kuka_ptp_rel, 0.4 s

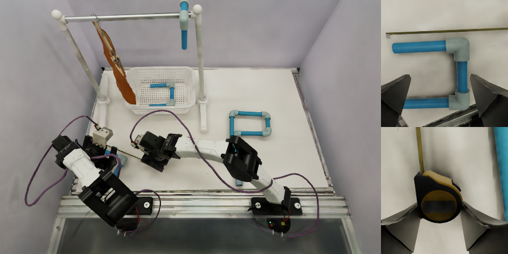R joints 70 133 108 -38 1 2, 184 185 35, 17 40 -90, 93 -38 0, 54. L joints 50 65 41 -54 36 69, 181 406 91, 55 -25 -79, -40 -92 1, 86. Camera -164 49 967, 49 0 -87, 0 -100 0

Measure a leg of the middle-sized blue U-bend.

R: GRIP(29.8)
L: GRIP(86.1)
